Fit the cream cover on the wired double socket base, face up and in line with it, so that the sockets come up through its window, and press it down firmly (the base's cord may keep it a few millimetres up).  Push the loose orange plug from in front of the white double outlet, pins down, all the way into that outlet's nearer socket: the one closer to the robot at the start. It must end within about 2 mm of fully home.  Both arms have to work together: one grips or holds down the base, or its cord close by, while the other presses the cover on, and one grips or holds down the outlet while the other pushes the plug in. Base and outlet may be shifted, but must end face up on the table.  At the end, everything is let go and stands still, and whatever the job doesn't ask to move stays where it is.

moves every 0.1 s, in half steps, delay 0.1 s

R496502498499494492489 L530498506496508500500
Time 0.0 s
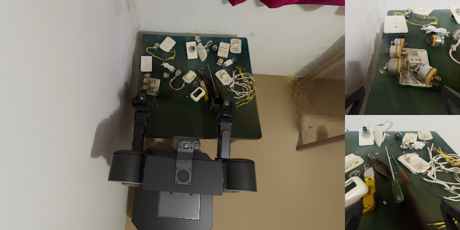C573 R575774362506535593600498494099e578772241 L460779369505540592600501494099e441773250

R493508492497490484488 L555498510492514503500
R491508493494486478493 L577490517494518502500
R495508492495490484500 L553490512498512500500
R493510490495490484488 L553494510496512500500
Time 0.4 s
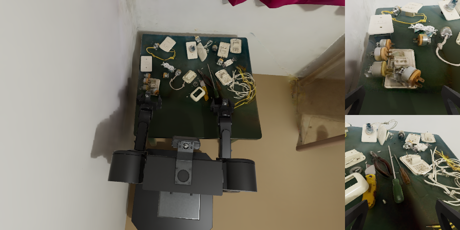C573 R574774362504535593599490500087e581772241 L470778371512543590599501486099e443773254

R491512491495488480488 L559500510492516503500
R489514489494486478493 L579494517492520501500
R495512488495492484500 L553498512496512500500
R493512488493490484488 L551504511494512500494
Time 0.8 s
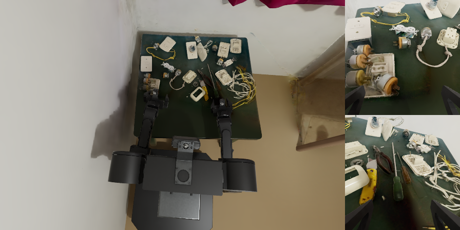C573 R573775362502537593597478506074e585770242 L481776372521547586597501476099e446774260

R489512487495488480488 L561508510490516503494
R491508489494486478493 L579498517492520503500
R491508489495490486500 L553496512496512500500
R491506491497490484489 L551504511494512500500e501496538
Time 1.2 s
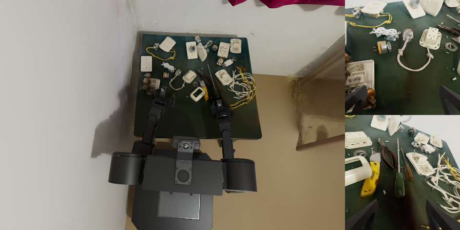C573 R571777361500540592594468514061e589769242 L493775374529550582594500467094e449773267

R491508489497488480489 L559510510490514503500e501494546
R489508489494484478493 L577502515490520505500
R495506490497490486500 L545500513494512502500
R493502492497492484488 L551504509492512501495
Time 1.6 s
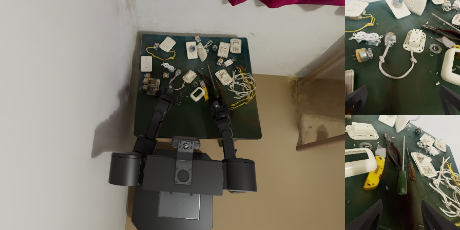C573 R570778360498542591588458522050e593768242 L504774377535554577591500458094e451772275

R489504491497488480488 L565508508490516503495
R487504491496484478493 L581500514490520501500e516484561
R497502492497490484500 L555500512494514500500e501486548
R494500494497490486488 L547506511494512504500
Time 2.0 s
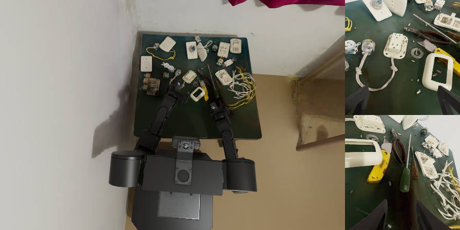C573 R569780358496544590581449529037e597766242 L517773378543557570586497449089e455771283

R490500495497488482488 L555512510490514505500
R490500495498486478493 L573508513488518503500
R494494498501490484500 L555498510494512500500
R494496498499490484488 L553504508494512500500e505478550
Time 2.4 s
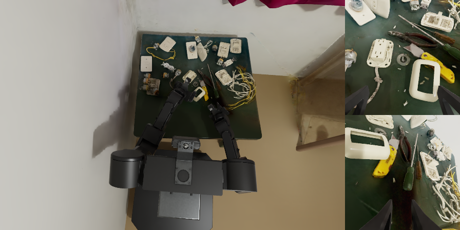C573 R567781357495547588573442535024e600764243 L528773380548561563581497441089e458768291

R492498499499488482488 L557512508490516503500e502474556
R492496499499488482493 L557512516493518509500
R494496498499490484500 L539508517494510504500
R494494498499490486488 L530526506492506503495
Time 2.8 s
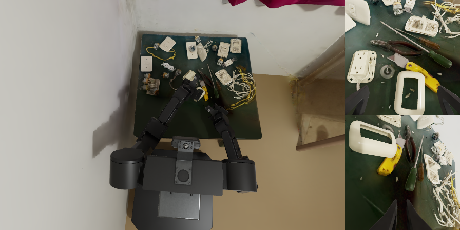C573 R566782356494549587564436541012e603763245 L539772382553564556575495434089e461763300

R496496498499492486488 L526538498494506502495e496486524
R496496500501494488500 L516538501494506502500e488486525
R494496500501494490500 L506532504498506506500
R496496498499494492500 L493532511
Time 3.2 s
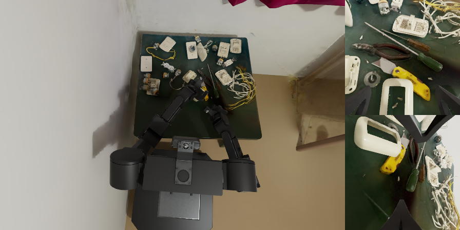C573 R565782356494551586558432544000e605762246 L547775381557564551571493430084e463761304

R500494500499494492500 L494530506496500504500
R500492502499496492500 L496526506e487488519
R498494500501496492500 L500520506498502502500e486486523
R496494500501496492500 L496522506498504506500
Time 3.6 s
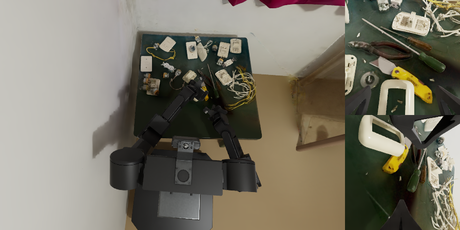C573 R565783356493552585554430547000e606761247 L548778382558565550571491430084e463760306

R498496498500496494500 L491524509496500504500
R500494500 L490520505
R502492502 L492512503
R500494502 L492508503
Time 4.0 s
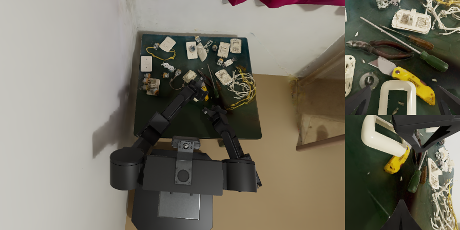C573 R564783355493552585552429548000e607761247 L548780383557566549570492429084e462759308

R500494502 L492508503
R500496500 L492508503
L492508503
L494506502
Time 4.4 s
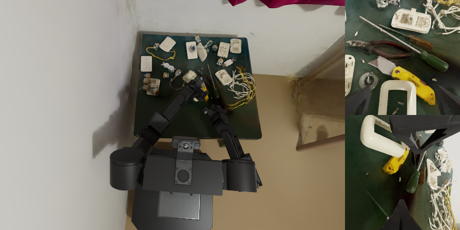C573 R564782356493552585551428548000e607761248 L548781383557566549570492429084e462759308

L496504500
hold
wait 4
L494518496496504504500
L489534493494506506500
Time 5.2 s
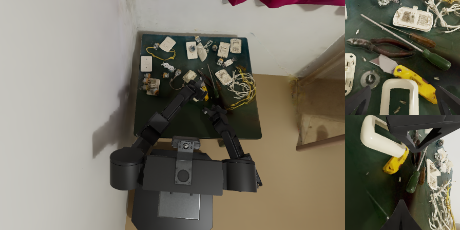C573 R564782356493552585551428548000e607761248 L547782383557567548570492429084e461759308

L484542495493504509500
L484536495494502506500
L492526497
L498524498e491492511
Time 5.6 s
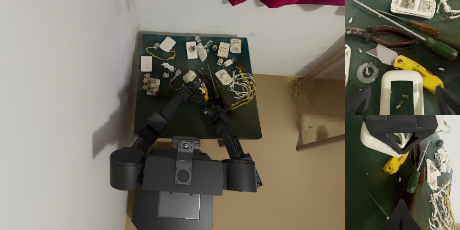C573 R564782356493552585551428548000e607761248 L545787382556570545568492427084e460758308

L500526496e491492511
L494524500498502506500
L494518502
L498516502
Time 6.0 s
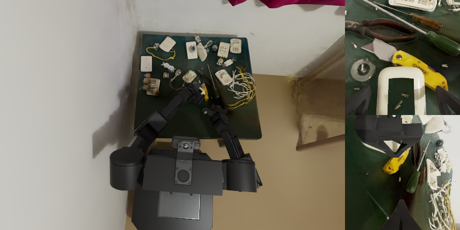C573 R564782356493552585551428548000e607761248 L545791381555571543568492427084e458758310

L500516500
L500510500500500502494
L500504500500500500494
L502500498500500500488
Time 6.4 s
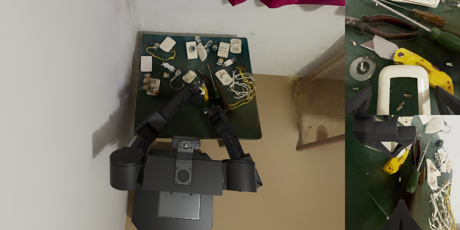C573 R564782356493552585551428548000e607761248 L545793381555571543568492427079e459757310

L500502500500500500488
L500500500500500500488
L500502500500500500488
L500500500500500500494
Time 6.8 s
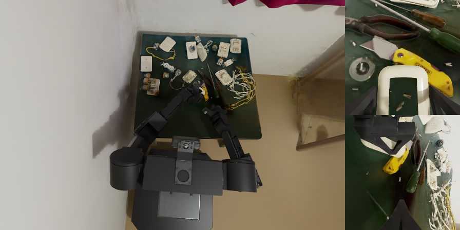C573 R564782356493552585551428548000e607761248 L545793381555571543568492427067e459757310

L500502500500500500494
L500500500500500500494
L500502500500500500504
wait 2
R475504518499496492500 L497476510498498502500
R450506534497492484500 L491450521
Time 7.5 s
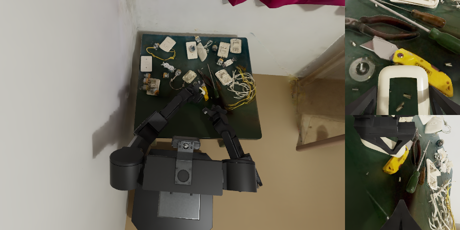C573 R564782356494552585549427548000e607761249 L545793381555572543567492427066e459757310

R427502549497488486500 L494426530502498502500
R446504534498492494500 L500434526506498498500
R452512527495492492500 L491452547506496500500
R450516534495492484500 L482476559502494502500
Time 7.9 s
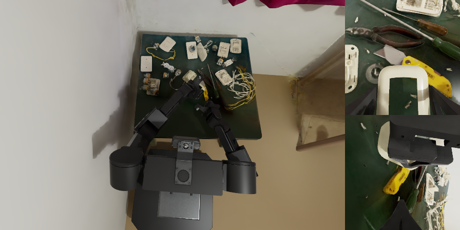C573 R555782362494554584538423552000e603763260 L543786385552574543568494427067e459754314

R427512545497490484500 L473484580500492506500
R442502536500492494500 L480490558498494504500e501460542
R448510530495492492500 L478498554496494506500e501458540
R448516534493492484500 L476500560499494510500
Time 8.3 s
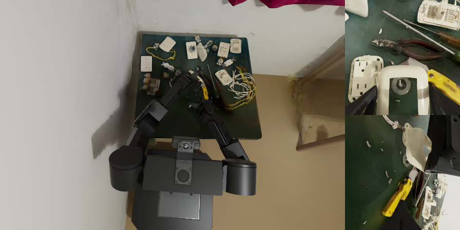C573 R545783368495556583526421555000e597763270 L539783397548575545572495430067e459747322

R427510545495490484500 L471500574499492510500
R440502534497492492500 L482496553500496506500
R446510532495492490500 L492512535498496504500
R446518536495492484500 L498526530496498502500
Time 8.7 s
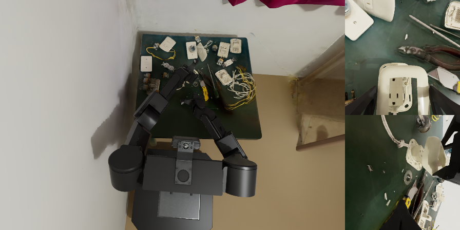C573 R536784375496558581515420558000e591763281 L533783410542578547575500433067e461739329

R427512547495490484500 L492538535494496504500
R425510551495490488500 L492520527498496504500
R443518552495494490500 L497508508
R461522545495496492500 L506502496
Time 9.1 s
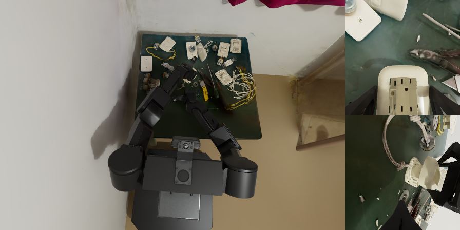C573 R525786383498560580502420560000e583760292 L531787415539579547576500435067e465733333

R470518528496498496500 L508502495
R476516524 L508500495e500492506
R480512525 L508500495e498490506
R482510525
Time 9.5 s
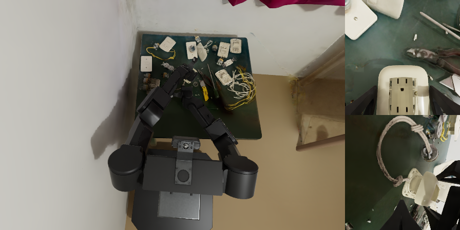C573 R522789389499561579499421561000e579758298 L533788414540579545576499435067e465733333

R481508521 L500488506
R481508517 L502490506
R481506515 L500496502
R483504515
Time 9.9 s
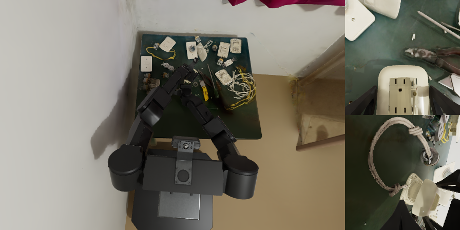C573 R521791393499562579499421562000e576757301 L533788414540579546575501434067e465732333

R483504517
R483504513
R482502507
R484502503
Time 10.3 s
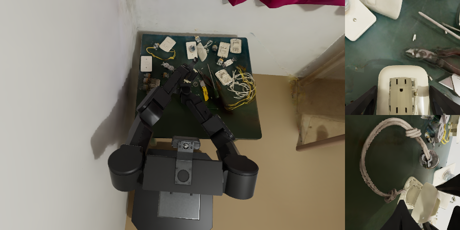C573 R520792395499562579499421562000e575756303 L533788414540579546575500434067e465732333

R486500503
R486498503
R486498503
R484498501
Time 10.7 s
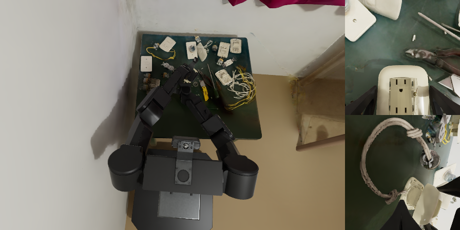C573 R520792395499562579499421562000e575756303 L533788414540579546575500434067e465732334

R488498501
R494498500
hold
hold
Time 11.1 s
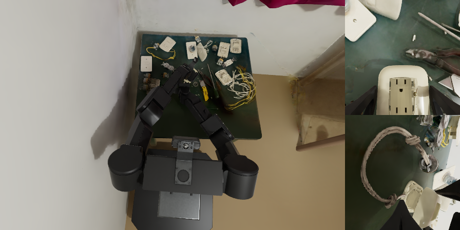C573 R518792395498562579499421562000e574756303 L533788414540579546575500434067e465732334

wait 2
R509510507500498500500 L498514502498498500500
R517518513500496500500 L496526502496496500500
R521530511 L492526501494496502500
R520536505 L498516498
R521548490494502494500 L510502497
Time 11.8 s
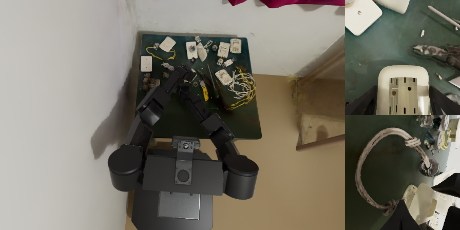C573 R518794398496561579499421561000e574755304 L530791415538580547577500436067e465732334

R521548481492502495500 L510500497
R518546477492500495500 L508500497
R517540481492500495500 L508500499
R520548477490502495500 L506500500
